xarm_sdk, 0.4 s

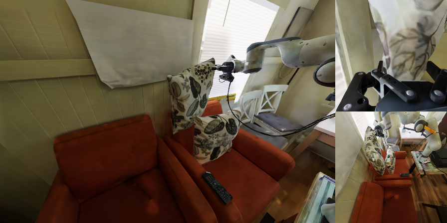R 810 -12 434, 40 91 -6, -91 41 6, 88. Camera 256 663 548, 73 -45 -52, -50 -86 3
arm.set_servo_cartesian([810.3, -12.0, 434.1, 135.4, 85.3, -158.4])
arm.set_gripper_position(846)

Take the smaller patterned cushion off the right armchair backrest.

arm.set_servo_cartesian([820.2, -11.3, 428.4, 126.3, 82.5, -176.9])
arm.set_gripper_position(847)
